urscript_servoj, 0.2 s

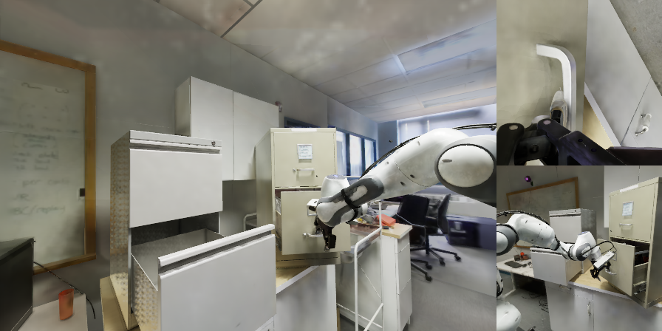R joints -1 -5 -24 -126 -12 146 -75, 558 -279 186, 36 -24 -90, -77 47 -43, 89. Camera 46 516 538, 80 -59 3, -59 -80 -2
servoj([-0.0093, -0.0917, -0.4246, -2.2065, -0.2156, 2.5562, -1.3170])
rq_move(0)

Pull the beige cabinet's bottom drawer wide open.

servoj([-0.0311, -0.2942, -0.3874, -2.4180, -0.3307, 2.5522, -1.2081])
